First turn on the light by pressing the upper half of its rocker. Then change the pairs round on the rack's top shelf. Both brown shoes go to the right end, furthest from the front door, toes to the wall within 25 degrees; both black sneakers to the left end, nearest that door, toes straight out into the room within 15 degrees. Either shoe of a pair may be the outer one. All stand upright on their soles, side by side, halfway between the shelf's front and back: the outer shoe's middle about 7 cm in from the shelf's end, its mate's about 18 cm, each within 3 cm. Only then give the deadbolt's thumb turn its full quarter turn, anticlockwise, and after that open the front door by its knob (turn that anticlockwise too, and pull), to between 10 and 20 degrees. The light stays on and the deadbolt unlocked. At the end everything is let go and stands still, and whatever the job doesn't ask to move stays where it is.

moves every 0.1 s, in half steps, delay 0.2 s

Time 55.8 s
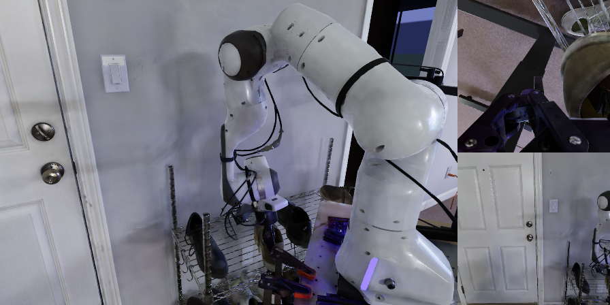C520 R541664438521593472515525596049e520496416

R505502503
R504502500
hold
hold
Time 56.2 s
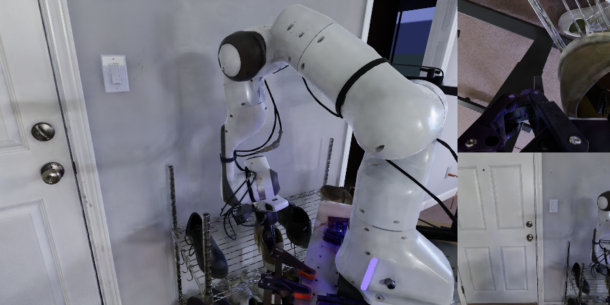C520 R542664439521594473516524596049e520496416

hold
hold
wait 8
R499496502500500500460
R499496502500500500460
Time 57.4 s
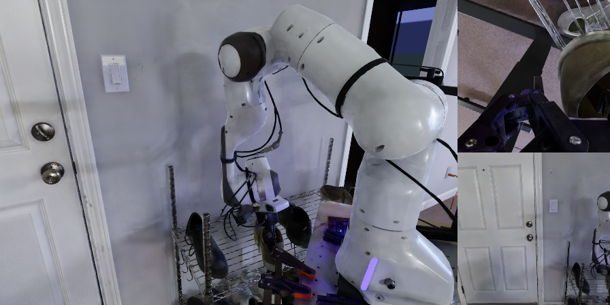C520 R542665439521594473516524596049e520497416

R499496502500500500460
R499496502500500500463
R499496502500500500473
R497494501500500500483
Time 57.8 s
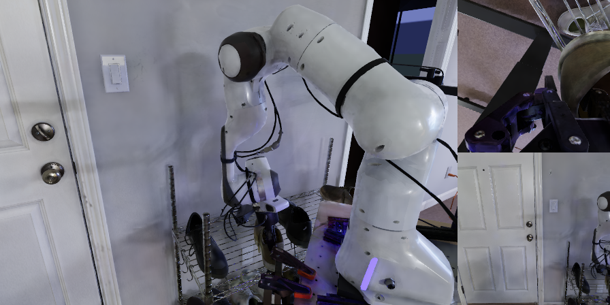C520 R542665439521594473516524596017e520497416

R497494501500500500490
R497494501500500500490
R499472502500500500490
R499448502
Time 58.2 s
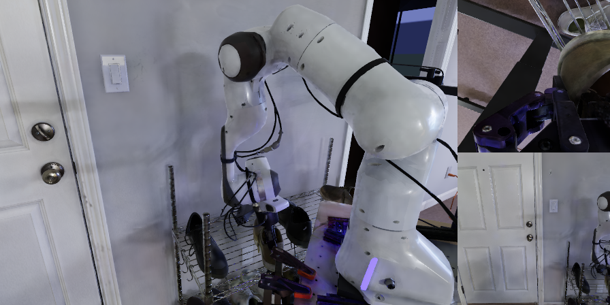C520 R542665439521594474516524596009e520496416

R499412509
R502384517
R501362522
R500352523
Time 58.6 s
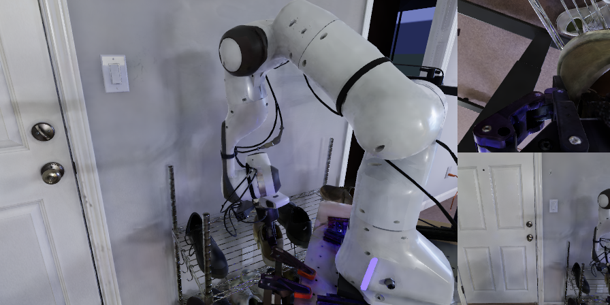C520 R542659440521594474515523596009e521492414

R500350521
R501352519
R500392507
R499432497499506497490
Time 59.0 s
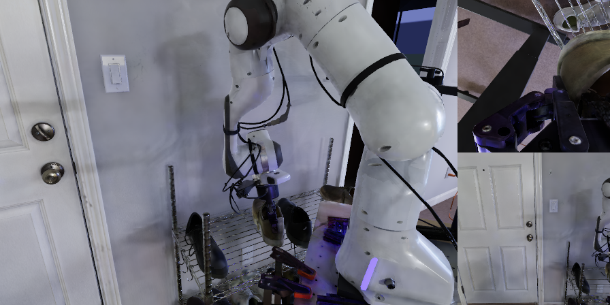C520 R542638447521595475513523596009e525476406

R501466491498504496490
R503486490499504495490
R505494496500504493490
R503494499500504493490
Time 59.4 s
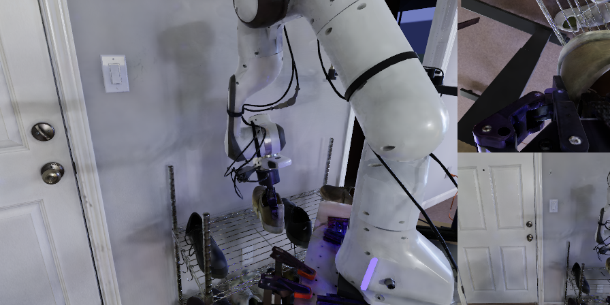C520 R542631447519595474513524596009e529469402

R501494503
R500494504
R499496506
R496498507
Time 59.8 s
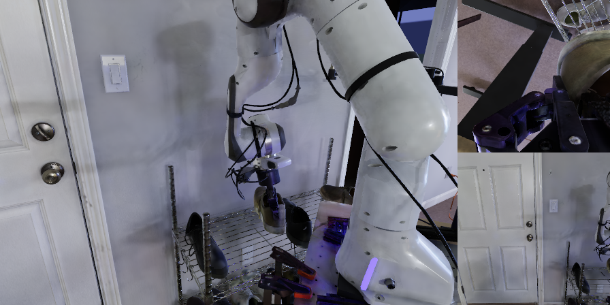C520 R543630446521594473515524596009e528469401

R497498505
R495500504
hold
hold
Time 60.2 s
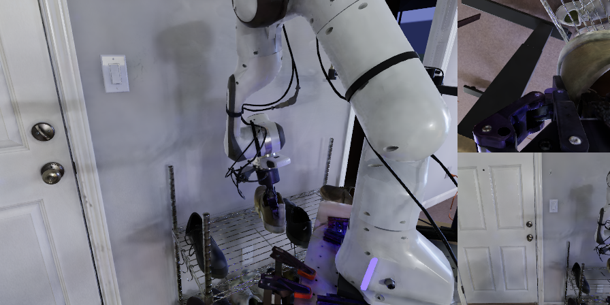C520 R542630446522594473516523596009e528469401

hold
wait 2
R526498515497496501490
R549494531495494501490
R572496544494490503490
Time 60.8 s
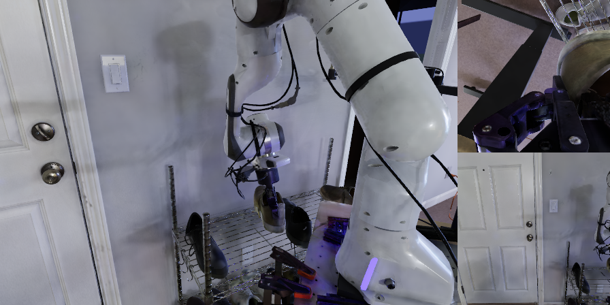C520 R542629447522594473516524596009e529469402

R586498552494488503490
R591504555496486502490
R589508554496484502490
R586512552497484501490
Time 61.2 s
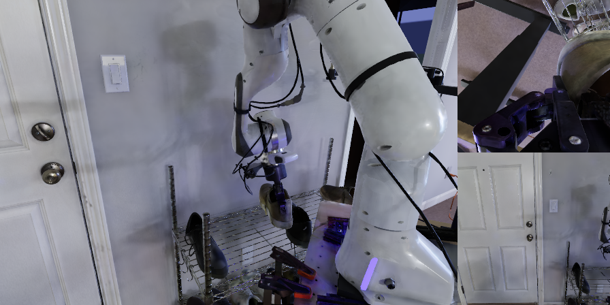C520 R551628452522594472513525596009e532469404

R585516553497482501490
R586516554499482502490
R588516555499482502490
R589516558500482500490
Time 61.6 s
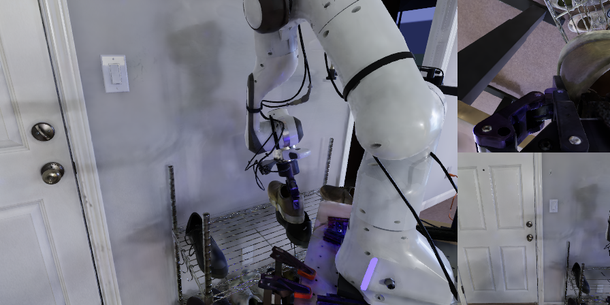C520 R565627459523593472508526596009e536470410

R589516558500482500490
R588516560500482500490
R588518560502480501490
R587518562502480501490
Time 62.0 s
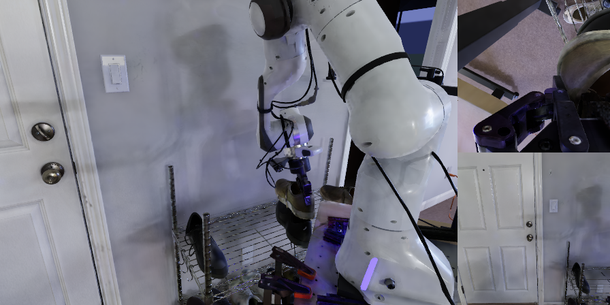C520 R576627466524593473503527596009e540472415

R589518563502480501490
R590518564503480499490
R590518564503480499490
R590518564503480499490
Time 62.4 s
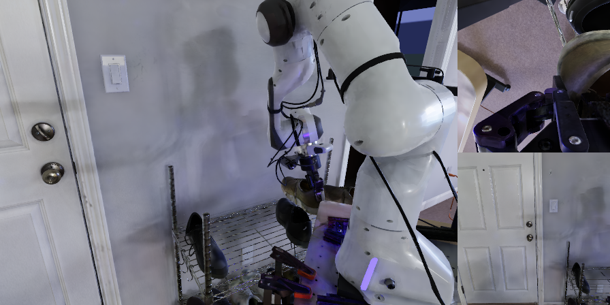C520 R590627474525593474497527596009e545475421

R589520563503480499490
R588520564502480501490
R588520564500480500490
R588520564500480500490
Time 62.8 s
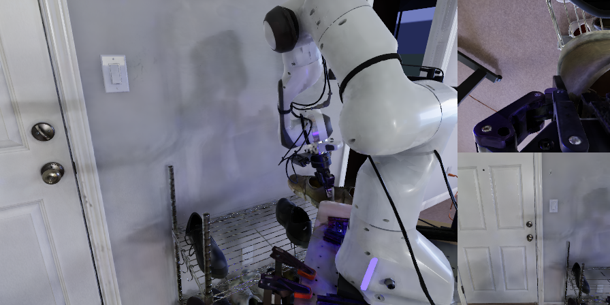C520 R600627480527593476492527596009e549478425

R586522563500480500490
R584522562500482500490
R582522561499482502490
R581526560499482502490
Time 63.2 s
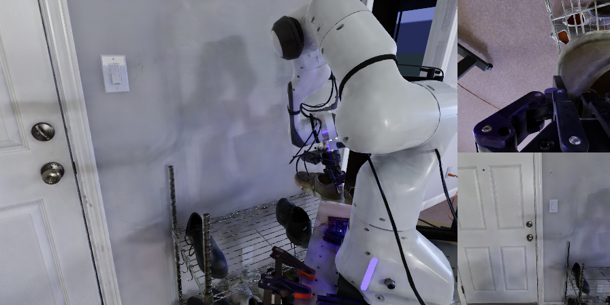C520 R615627489529593479486526595009e556482430

R579528559498480503490
R574538559496480502490
R573548558495482504490
R566566554495482504490
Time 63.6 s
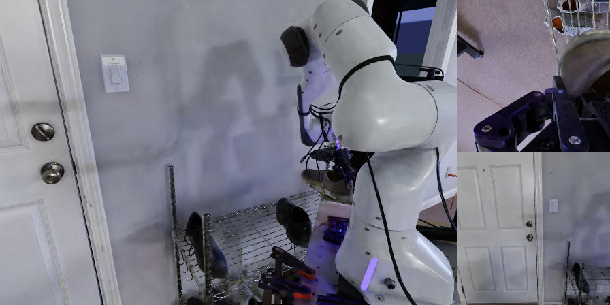C520 R626627496531593481481525595009e562487434

R560580553497482505490
R548598544498480503490
R538610538498480503490
R524620530498482503490
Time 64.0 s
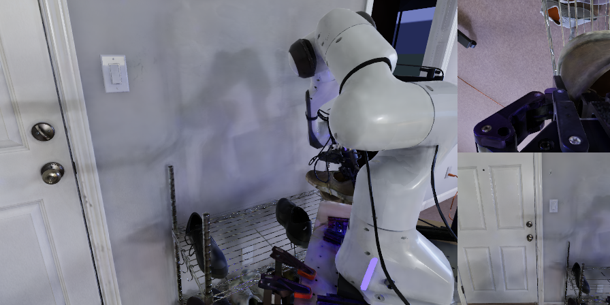C520 R637632503532593482476526593009e569494438

R513622526501484503490
R506600522501486503490
R502590520503488502490
R501580519503490502490
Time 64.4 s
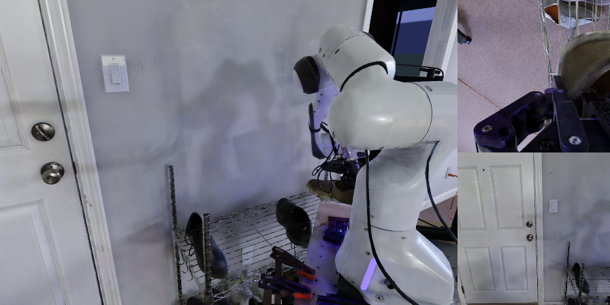C520 R641646505532593481472528592009e573506442

R499572518505492503490
R498568515504494505490
R497558512504496505490
R498554511504496505490
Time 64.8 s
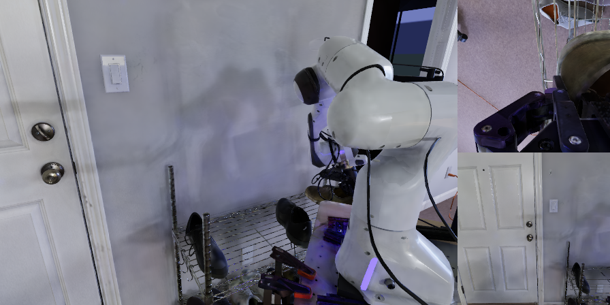C520 R641653506533593482470529591009e574512443

R497552510505496503490
R495552509505496503490
R495552509505496503490
R496552507504498505490
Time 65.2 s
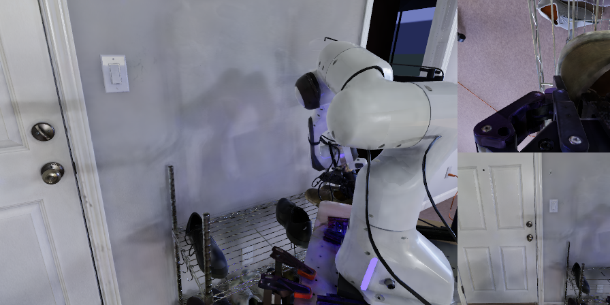C520 R641656506533593482469529591009e575516444

R496550507504498505490
R496544507505498503490
R494538506505498503490
R494534506505498503490
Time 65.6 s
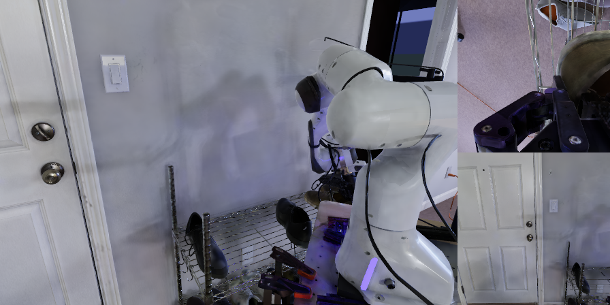C520 R641659506533593482468529590009e576518444

R494532506505498503490
R494530506505498503490
R494532503505500503490
R495528501
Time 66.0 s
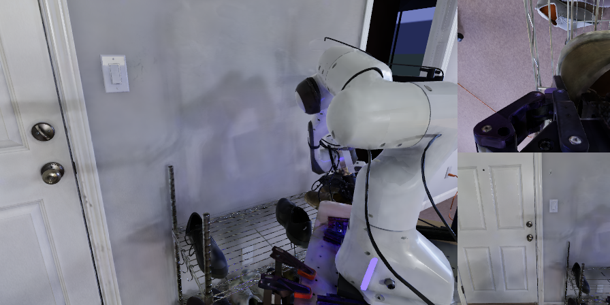C520 R641659507533593482468529590009e576519444

R497522501
R498512503
R497506505
R495504504
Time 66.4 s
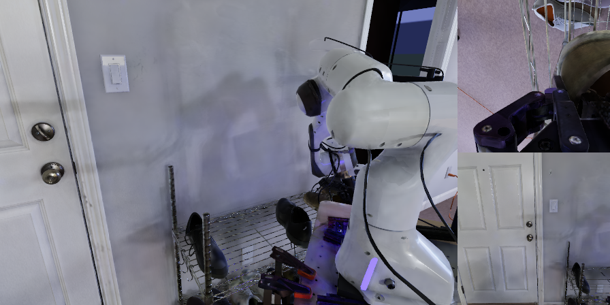C520 R641663506533593484468527591009e577521444

R496502502
hold
hold
hold
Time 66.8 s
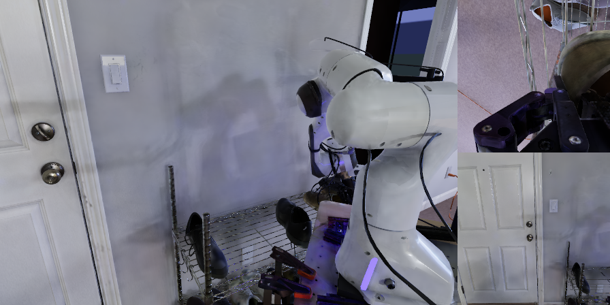C520 R641663507532593484468526591009e577521444

hold
R498500499499498502540
R498498499499498502540
R499498497499498502539
R501498494497498501530
R493468496497498501521
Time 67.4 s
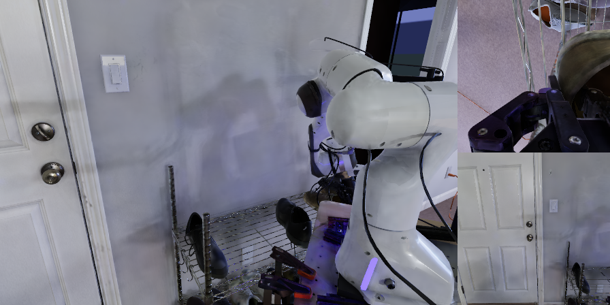C520 R640663508532594485468526591028e577521444

R483436502497498501512
R472412505499488502500
R465394501498478503500
R466396487496464507500
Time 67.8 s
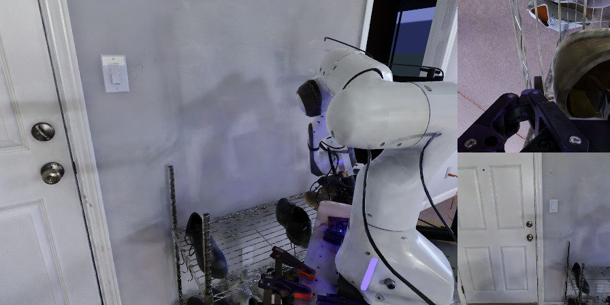C520 R640661510532594486467525591050e577519444

R469406478496454507500
R471418467495448509500
R470428460495446509500
R461436455496444511500
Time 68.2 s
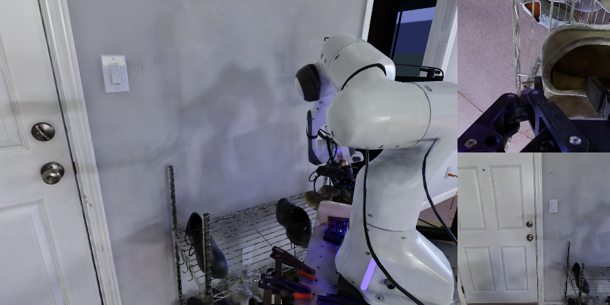C520 R636648514531595493448523582050e575507442

R458438453495442513500
R451446449495442513500
R447450448493442512500
R443456446493442512500
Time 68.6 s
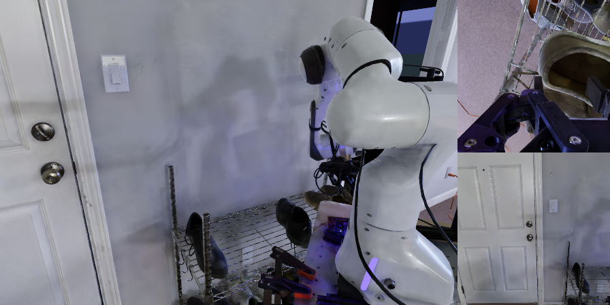C520 R632642512528596500429521567050e577498440

R440462444493442512500
R440466444491442511500
R441468445492442509500
R441470445492442509500
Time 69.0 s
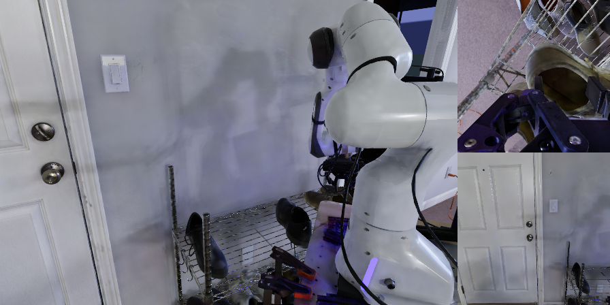C520 R625639508522597505412518544050e581490437

R441472445492442509500
R441476445491442508500
R443476446489442507500
R443476446490440506500
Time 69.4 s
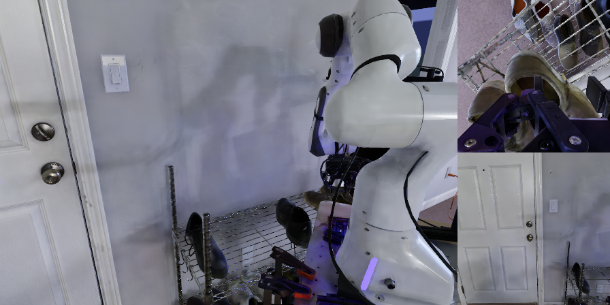C520 R617637504516599507402514517050e585484433

R445478447490440506500
R446478446490440506500
R446478446488442505500
R447478444489442503500
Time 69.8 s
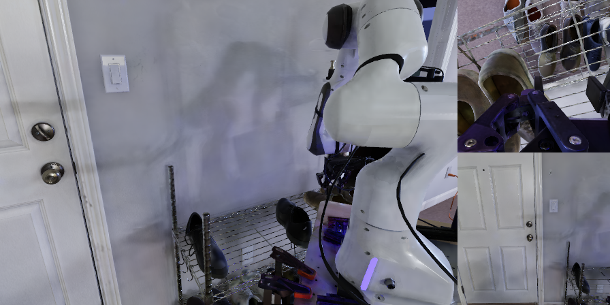C520 R608636499510599506402510484050e589480431

R447478444487442502500
R448478442486442501500
R448478442484442500500
R452478440483442497500
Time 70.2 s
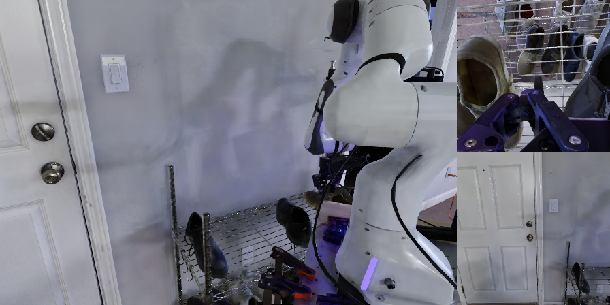C520 R602635496506600505409508460050e590478429

R452478440483440497500
R453478438484440495500
R454478439482442494500
R457478438483442493500
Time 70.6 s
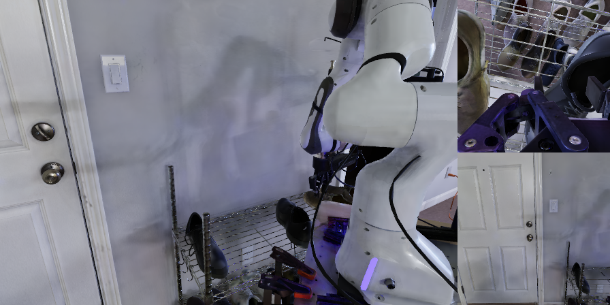C520 R592634492505600502427505432050e590476427

R456478440483442493500
R458478441484440491500
R458478441484440491500
R458478441485440489500
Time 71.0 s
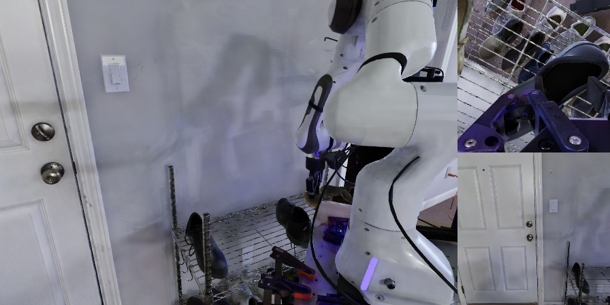C520 R585633488506600498449501414050e588474426

R458478441486442488500
R461478443487444486500
R466478446487450486500
R475478451489458487500
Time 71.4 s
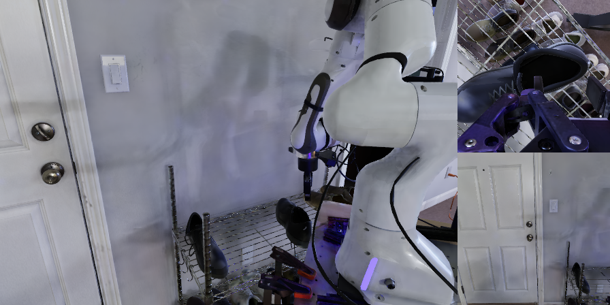C520 R579632484508600496472498404049e586472426

R489480459493470489500
R496480463494474490500
R498482464494476490500
R496482463493476489500
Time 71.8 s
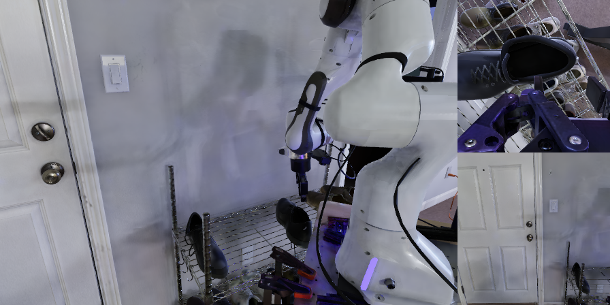C520 R573632481512599495490496401049e582471425

R493482464494476487500
R491482463495476488500
R492482465495480488500
R500482468494486490500
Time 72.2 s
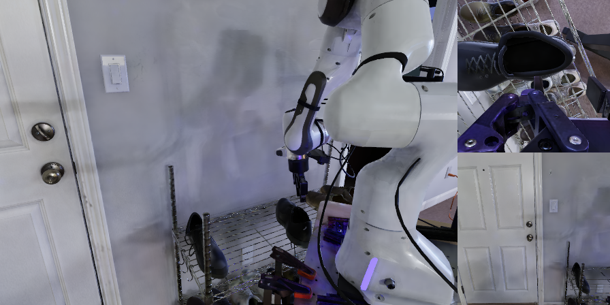C520 R571631479514599495501495400049e581471425

R508482470496490491500
R511484474496492491500
R513484473498494492500
R512484475498496492500
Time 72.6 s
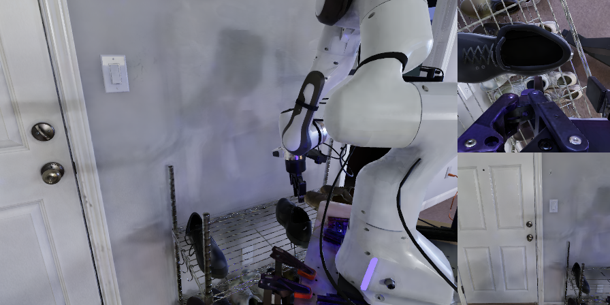C520 R569631479515599495506494400049e580470424

R512484475498496492500
R510486478498498492500
R507488483
R504494493
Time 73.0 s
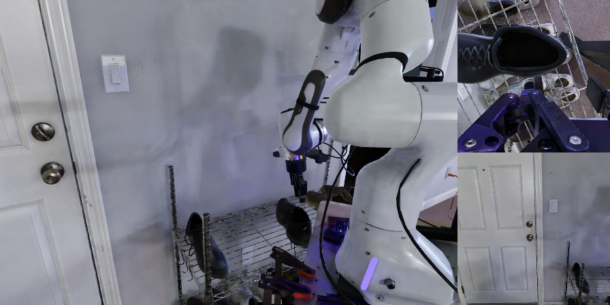C520 R570630476517598494508493401049e579469423

R501498498
hold
R499504502
R499506502
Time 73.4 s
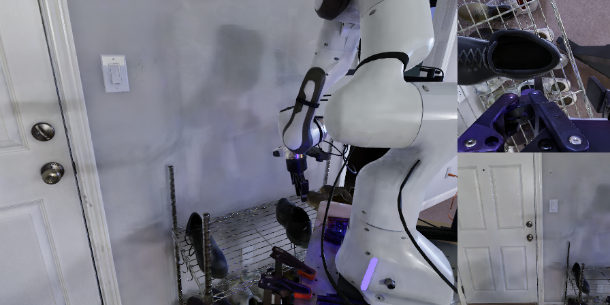C520 R571628475519598494508493401049e578467422

R499506502
R499506502
R499506502
R499506502
